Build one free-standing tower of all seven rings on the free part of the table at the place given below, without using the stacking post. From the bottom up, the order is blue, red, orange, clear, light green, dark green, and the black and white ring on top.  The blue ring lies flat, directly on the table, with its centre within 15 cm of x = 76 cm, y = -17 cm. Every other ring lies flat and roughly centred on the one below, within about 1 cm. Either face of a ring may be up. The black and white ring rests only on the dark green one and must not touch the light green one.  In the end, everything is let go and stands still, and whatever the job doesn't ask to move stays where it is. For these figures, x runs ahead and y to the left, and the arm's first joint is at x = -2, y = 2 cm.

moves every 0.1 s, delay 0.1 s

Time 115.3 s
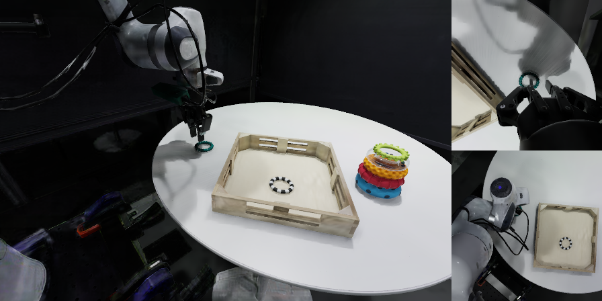C533 R479583402500600500431500573038e440438323

R503502501
R501500500
R499498499
R499498498
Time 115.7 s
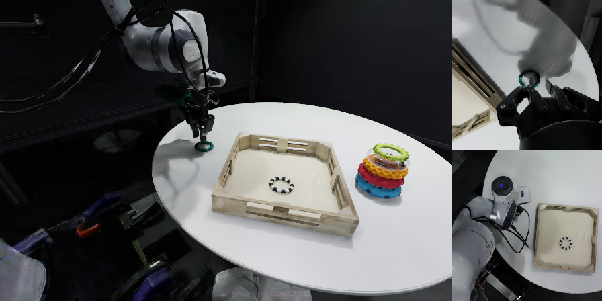C533 R481584403500600500432500573038e441440324

R499498497
R499498497
R499498497
R499498497
R499498498
R499498498
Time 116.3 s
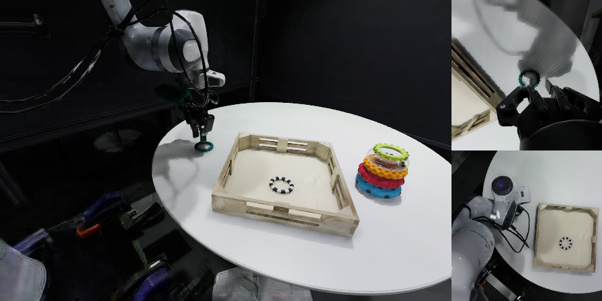C533 R481584403500600500432500573038e441440325

R499497499
R499497499
R499498499
R499498499
hold
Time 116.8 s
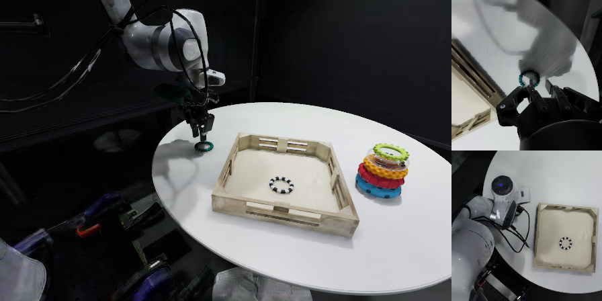C533 R481583403500600499432500573038e441439324

hold
hold
R499501499
hold
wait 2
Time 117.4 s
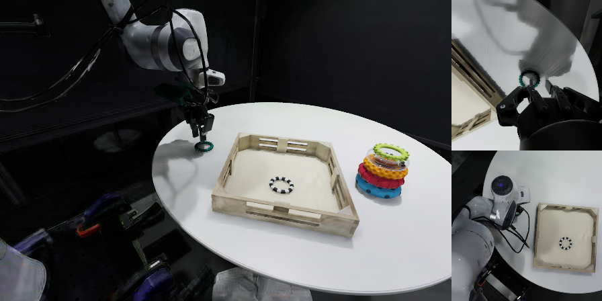C533 R480583402500600499432501573038e441439324

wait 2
R500506500
R500513500
R500517501
R501520503
R502518505
R503515506
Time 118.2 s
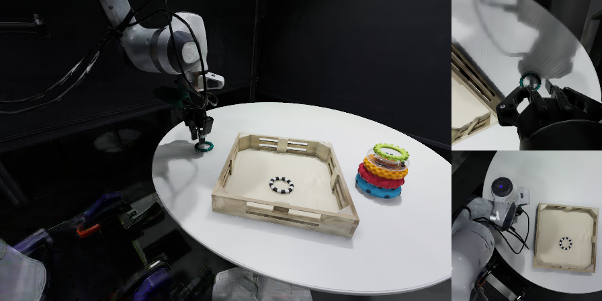C533 R480585401499600498432501573038e441440325

R504511506
R504508507
R504507506
R503505505
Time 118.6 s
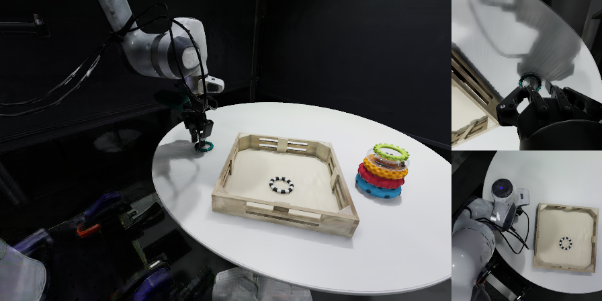C533 R480588401500600499432500573038e442441326

R503503504500500500462
R503501503500500500462
R502499501500500500465
R501499500500500500474
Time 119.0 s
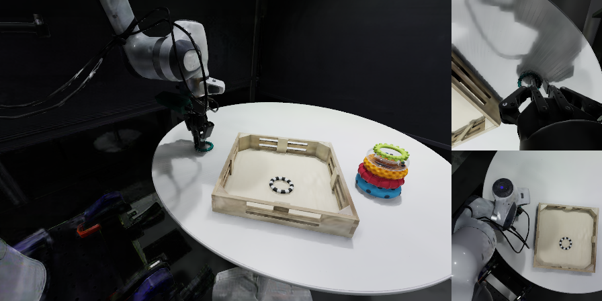C533 R480589403500600500432500573021e443442327

R500499499500499500483
R499499499500499500487
R499499498500500500488
R499499499500500500488
hold
R499499499
R499499499
hold
R500480498
R501461498
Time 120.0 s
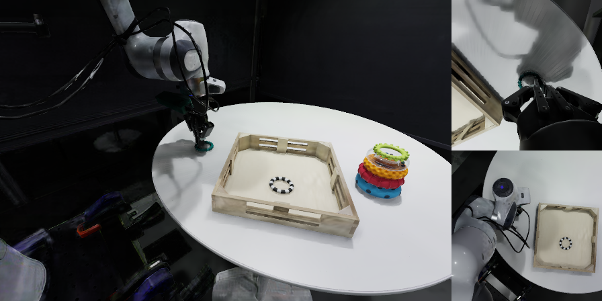C533 R481589403500600500432500573012e442442326

R513443492
R525432484
R536443477
R541460474
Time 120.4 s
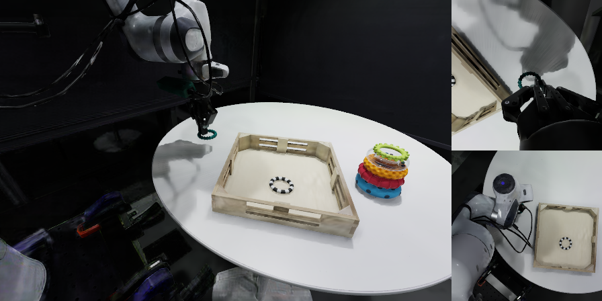C533 R485576402502600500432501573012e440437321

R541477474
R529490480499499503490
R528493483499499503490
R530493485499499503490
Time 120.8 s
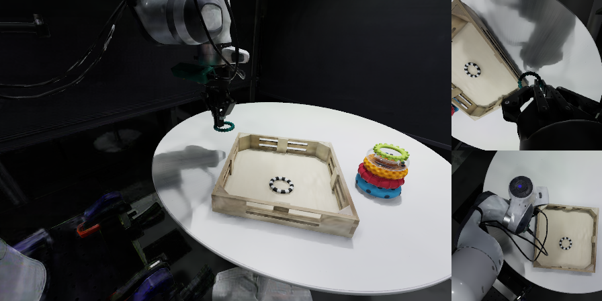C533 R498568395503600500432502573012e441434315

R535491485500499503490
R530493488500500504490
R532494487500500504490
R533494488500500504490
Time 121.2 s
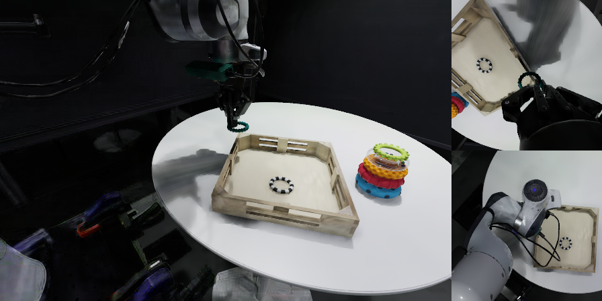C533 R509565389503600500432502573012e444434313

R537495487500499504490
R530497491500499504490
R532497491501500504490
R534497490501500504490
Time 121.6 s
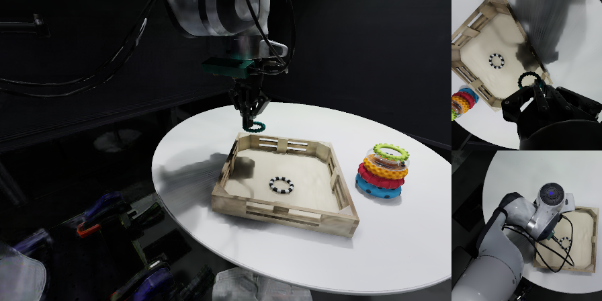C533 R520563384503600499432503573012e447434312

R539496488501500504490
R532497491501500504490
R533497491501500504490
R534497491501499504490
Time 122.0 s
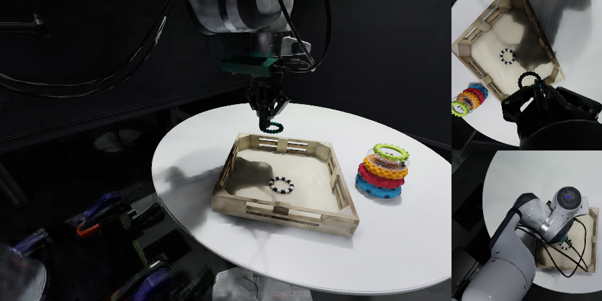C533 R531561379503600499432503573012e451436311

R538496490501499504490
R532497492501499504490
R534497492501500504490
R535497492502500504490
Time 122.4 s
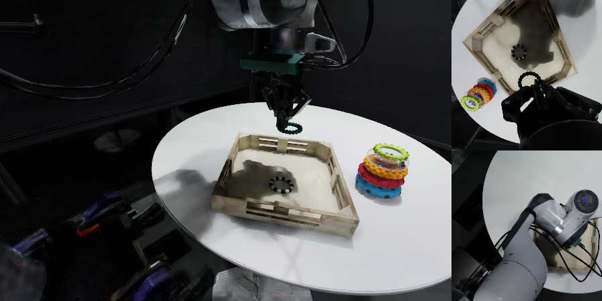C533 R541559374503600498432503573012e455438311

R539497490502499504490
R533498493502499504490
R534498492502499504490
R536498492502499504490
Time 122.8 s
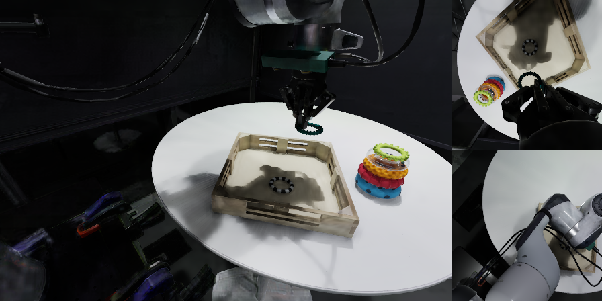C533 R551558370503600498432503573012e459440310

R540497491502499503490
R533498494502500503490
R535498493502500504490
R537498493502499504490
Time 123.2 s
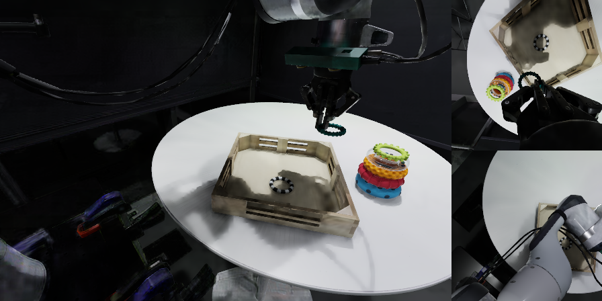C533 R563556364503600498432504573012e464444310

R542497491502499504490
R535498494502499503490
R536499494503499503490
R537499494503499504490
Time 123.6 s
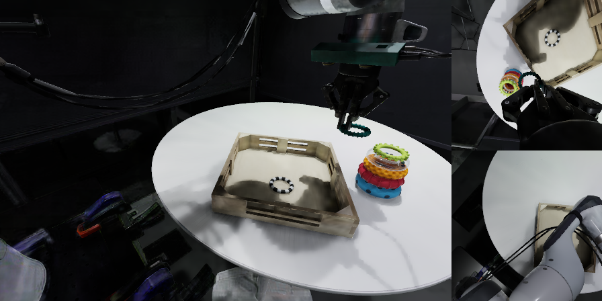C533 R573554360503600497432504573012e469448310

R540499492503499504490
R536500494503499503490
R531507496503499503490
R525512499503499503490
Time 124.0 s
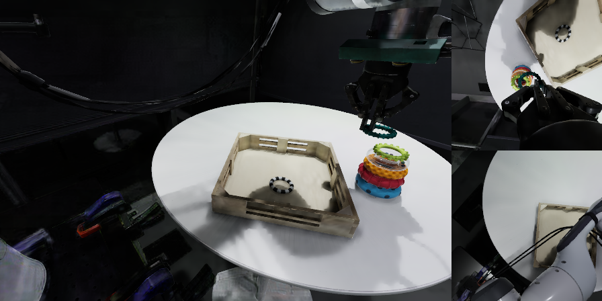C533 R584552355502600497432504573012e475454309

R521514502503499503490
R518514503503499503490
R515512503503499503490
R512509503503499503490
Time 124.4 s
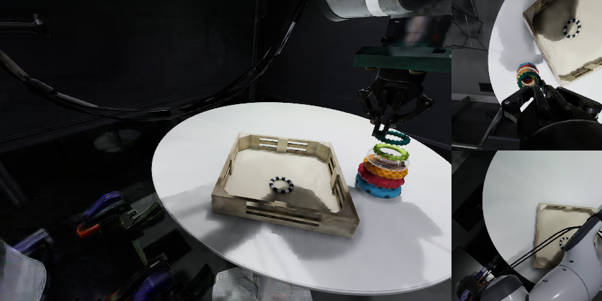C533 R590555353502600497432504573012e480460309

R509507503503499503490
R505508504504499503490
R503509505504499503490
R501509505504499503490
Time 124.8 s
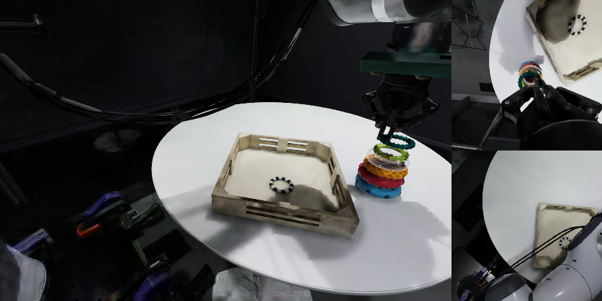C533 R593557352502600497432504573012e482464310

R500509505503499503490
R500508505503499503490
R500506505504499503490
R500504505504499503490
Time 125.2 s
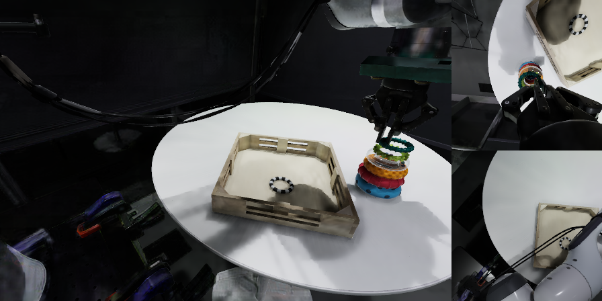C533 R593559352502600497432504573012e482465310

R500503505504499502490
R500503505504499502490
R500503505504499502490
R500502504503499502490
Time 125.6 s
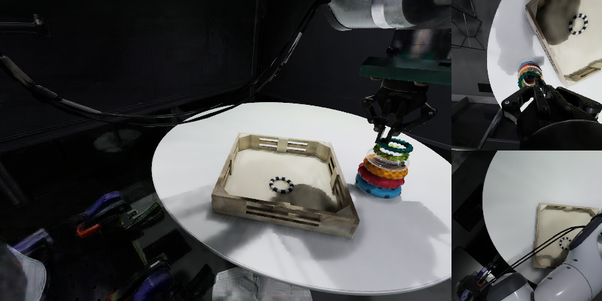C533 R593560352501600498432502573012e483465310

R501502503
R500501502
R499500502
hold
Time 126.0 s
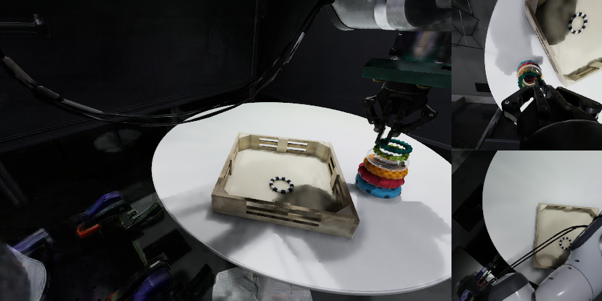C533 R593560353500600500431500573012e483466310

hold
hold
hold
hold
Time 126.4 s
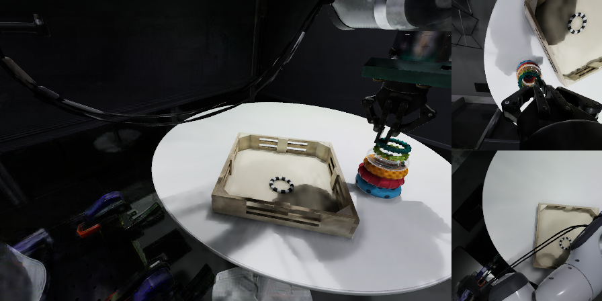C533 R593560353500600500431500573012e483467310

hold
hold
R500500499500500500525
R500500499500500500525
R500500499500500500524
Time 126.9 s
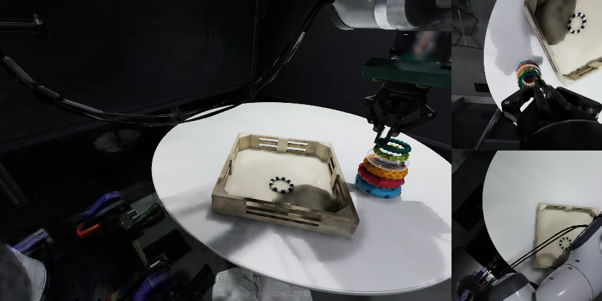C533 R593560353500600500431500573013e483467309

R499500500500500500516
R499500500499500500507
hold
hold
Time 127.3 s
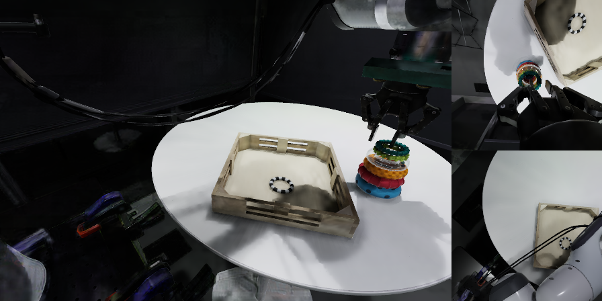C533 R593560353499600500431499573037e483466309

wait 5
R496483499
R491466499
R476470498
R463480497
R450495495
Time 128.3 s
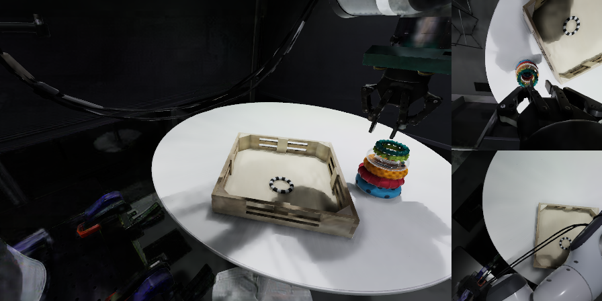C533 R591554355499600501431499572037e481463309

R446509493
R445517492
R445521490
R458515490
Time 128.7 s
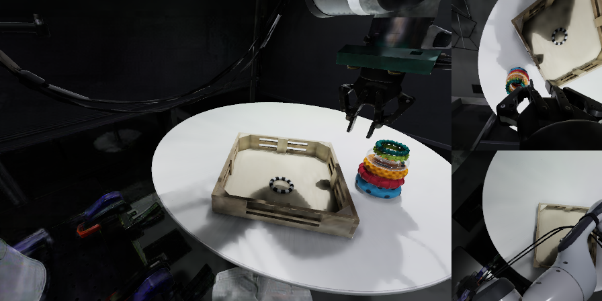C533 R578556356498600500430499572037e474453309

R458514490
R458514490500502497500
R454516491501502497500
R463512492501501497500
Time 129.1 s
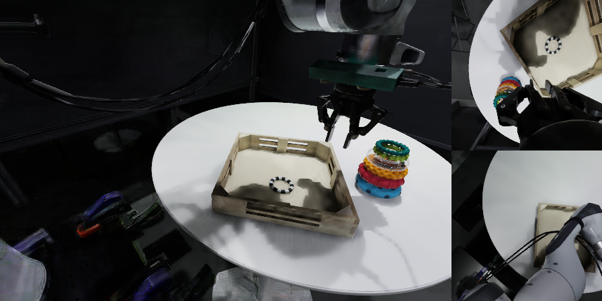C533 R567562355497600499431499572037e469447308

R461512492
R459512493500501497500
R455515494500502497500
R463511495500502497500
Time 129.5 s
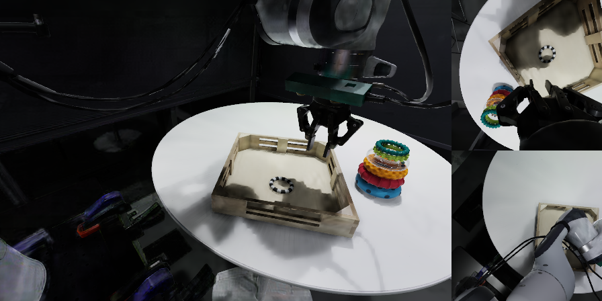C533 R556568354497600499430499572037e465443307

R463512495501502497500
R463513494501502497500
R463514493501501497500
R466512494
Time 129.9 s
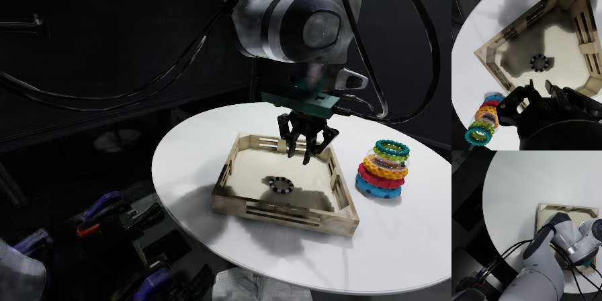C533 R546573354497600499431499572037e461440307

R473512495501501497500
R480511495501502497500
R485510495501502497500
R489508495501502497500
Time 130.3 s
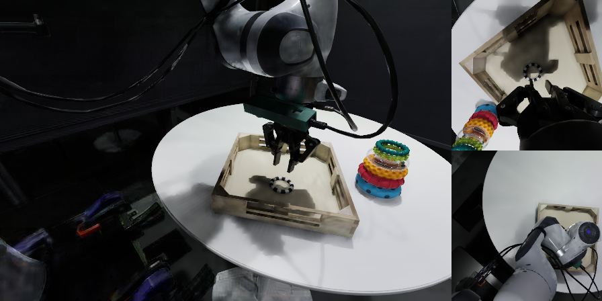C533 R539578354497600499430499572037e459439308

R491507496501502497500
R493506497501502498500
R494506498
R495506499501501497500
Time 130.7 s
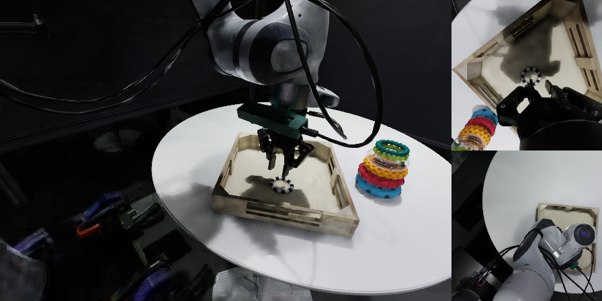C533 R536581353498600499430499572037e459439308

R495507499501501497500
R496506499501502497500
R498504499501502498500
R500503499501502498500
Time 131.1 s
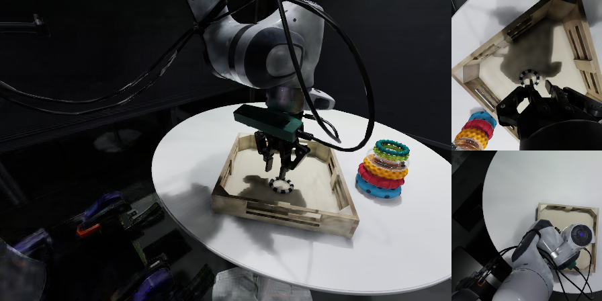C533 R534583353498600499430499572037e459439308

R501502499501502497500
R501502499501502497500
R501502499501502498500
R500501498
hold
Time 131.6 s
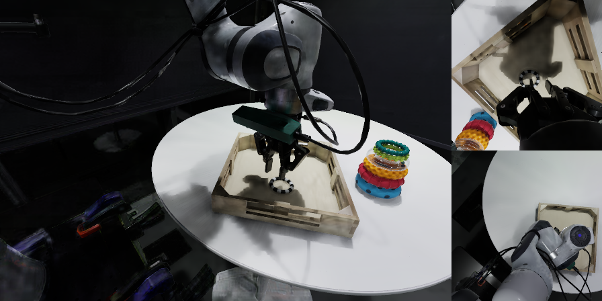C533 R534583353499600500431499573037e459439308

hold
hold
hold
hold
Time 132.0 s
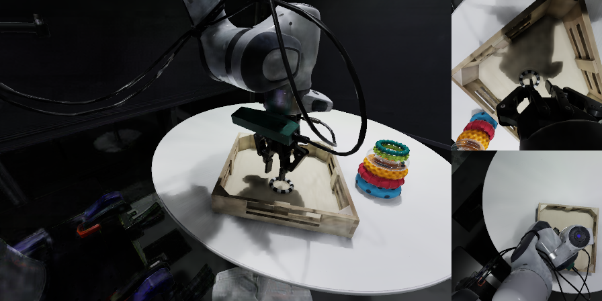C533 R534584353499600500432500573037e459439308

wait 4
R500509499
R499519499
R499518500
R500516501
R501512502
R502508503
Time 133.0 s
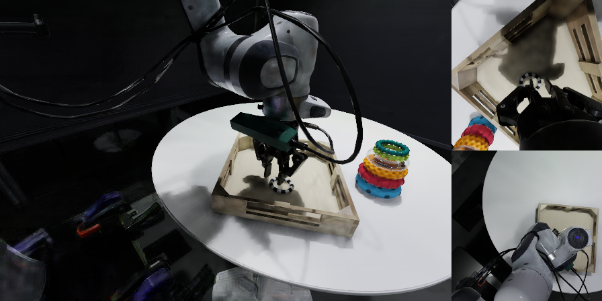C533 R533586352499600500432500573037e460440309

R502506503
R502505503
R502504503500499500463
R503502502500499500463
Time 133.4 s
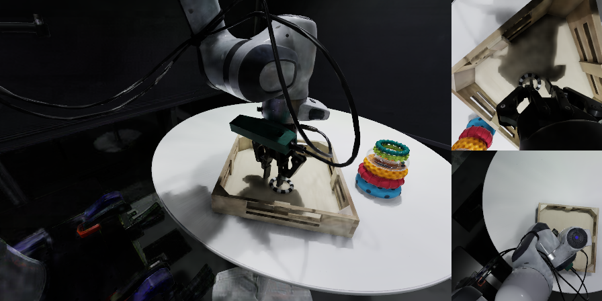C533 R533588352500600500432500573036e461441309

R503501502500500500466
R502500501500500500475
R501500500500500500484
R500500500500500500489
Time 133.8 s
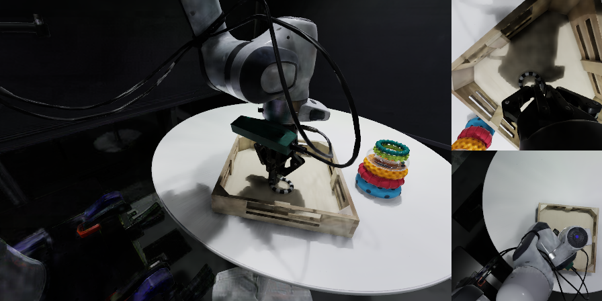C533 R534588353500600500432500573011e461441310

R499500500500500500489
R499500499500500500489
R499500499
R499500499
R499500499
R499500500
R506482500
R512464500
R530450499
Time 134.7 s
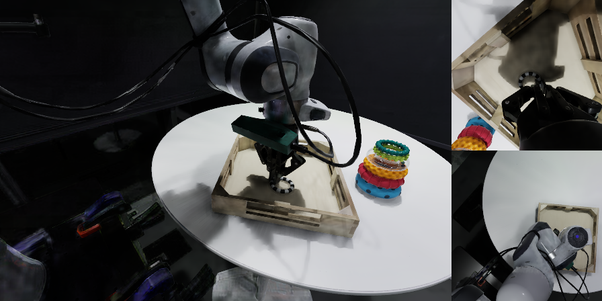C533 R534588353500600500432500573011e461442310

R544441497
R556441495
R562446495
R565453497
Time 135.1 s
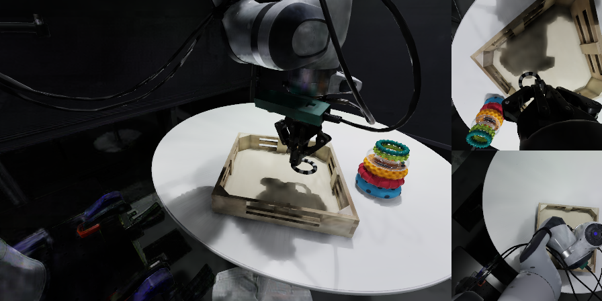C533 R546574354501600501432500574011e460439306

R567458499
R569462502498498502490
R570465504498498502490
R564472505
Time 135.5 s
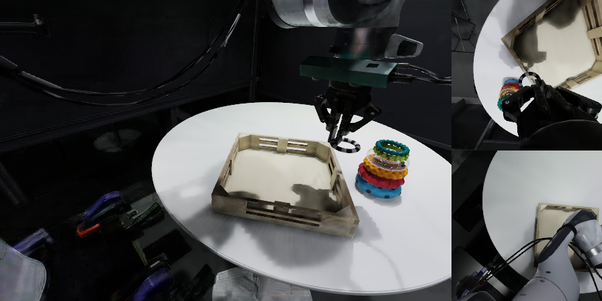C533 R567557352502600501432500574011e466443305

R558477506
R550483506
R539488507
R530500508
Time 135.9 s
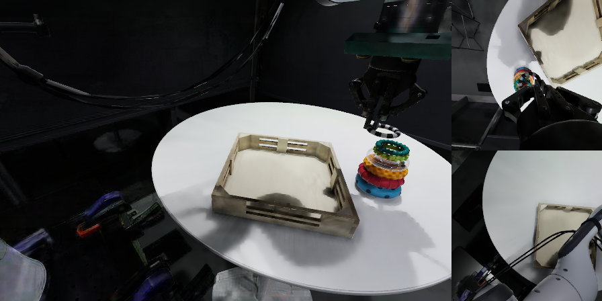C533 R584549351501600500432501573011e474452306

R522510508
R517515508
R513516507
R510512506
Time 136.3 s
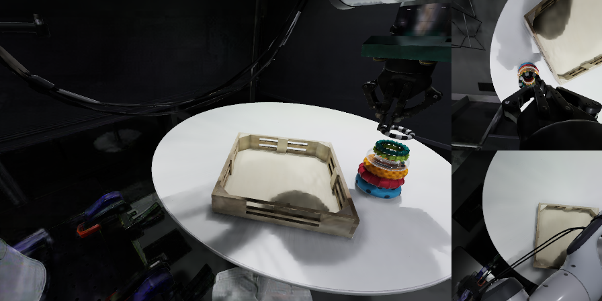C533 R590551352502600499432502573011e479459308

R507508506
R504504506
R501503506
R499504506
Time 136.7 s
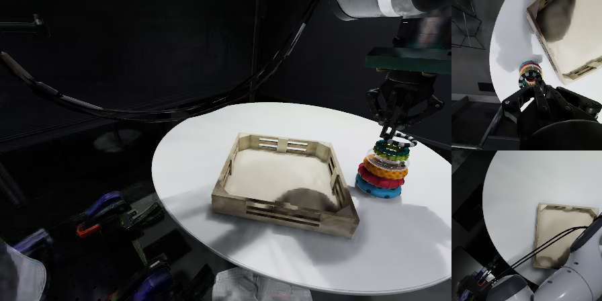C533 R593555352502600499432502573011e482463309

R498504506
R497503506
R497503506
R498501506
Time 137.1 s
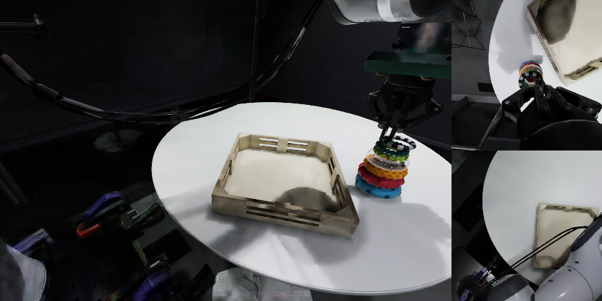C533 R594557352501600498432502573011e483465309

R498499506
R498498506
R498498506
R498498506
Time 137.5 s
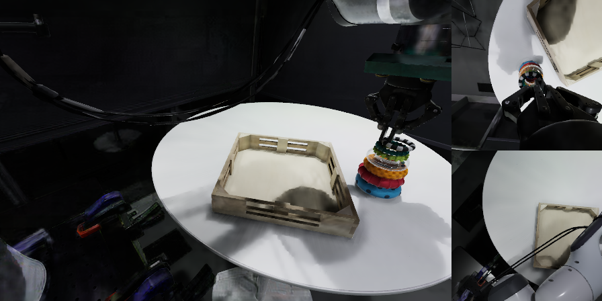C533 R594558352501600498432502573011e483465309

R498498504
R498499503
R498500501
hold
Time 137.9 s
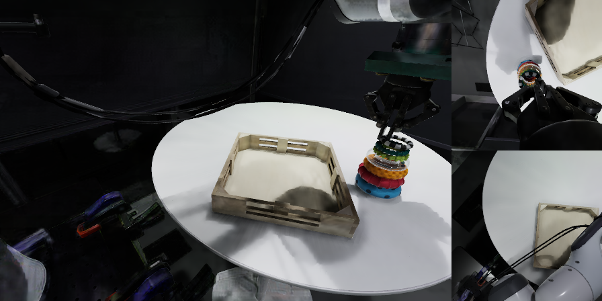C533 R593557353500600500431500573011e483466309

hold
hold
hold
hold
hold
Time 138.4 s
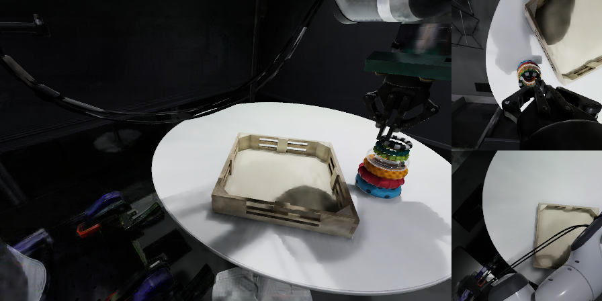C533 R593557353500600500431500572011e483466309

hold
hold
R500500500500501500525
R500500500500501500525
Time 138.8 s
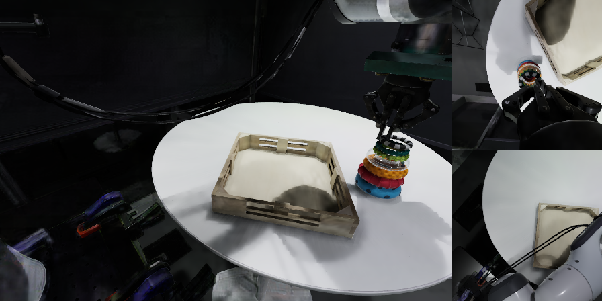C533 R593557353500600499431500572011e483466309

R500500500500500500524
R500500500500500500516
R500500500500500500508
hold
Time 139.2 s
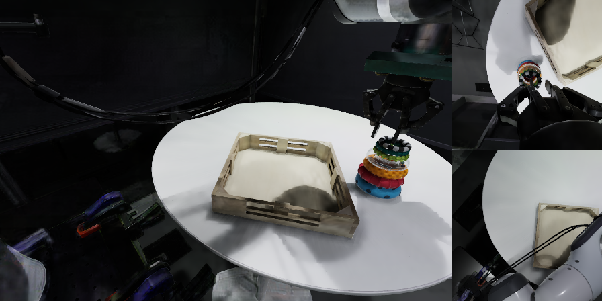C533 R593557353500600499431500572036e483466309

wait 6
R499486500
R498473499
R493456497500500500540
R488444494500500500540
